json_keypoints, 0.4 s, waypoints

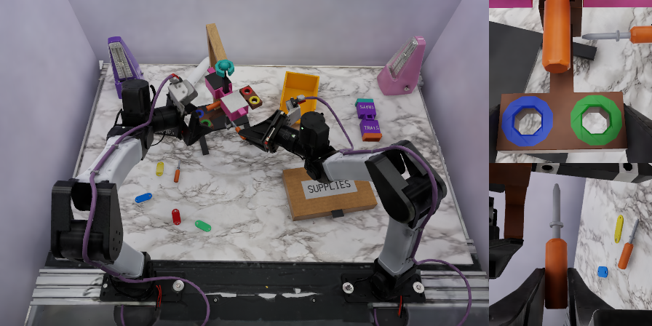R 369 48 155, 53 84 -11, 13 -21 -97, 13. L 390 163 186, 51 -81 -30, -85 -53 -1, 70. Camera -175 60 936, 50 -1 -87, 0 -100 1
{"right": {"points": [305.1, -53.1, 168.5, 366.6, 51.2, 170.8, 370.9, 44.3, 139.3]}, "left": {"points": [329.8, 260.1, 221.7, 352.1, 139.2, 185.8, 428.6, 186.5, 186.7]}}

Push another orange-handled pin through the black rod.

{"right": {"points": [308.8, -52.7, 171.7, 371.3, 50.2, 169.2, 374.2, 46.1, 149.9]}, "left": {"points": [329.8, 260.1, 221.7, 357.2, 142.3, 185.8, 423.5, 183.3, 186.6]}}
